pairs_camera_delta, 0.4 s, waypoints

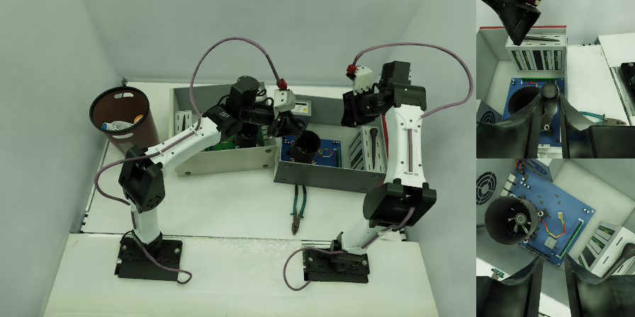R 341 -122 880, -28 -8 96, 91 -33 24, 24. L 173 -87 811, 98 16 8, -10 88 -46, 17. Camera 990, 0 -48 -88

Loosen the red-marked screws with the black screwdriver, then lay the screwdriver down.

R: position x=+0 y=+0 z=+0 grip=+1 | L: position x=+9 y=+27 z=+73 rotation rx=+1.5 ry=+2.0 rz=+0.1 grip=-17
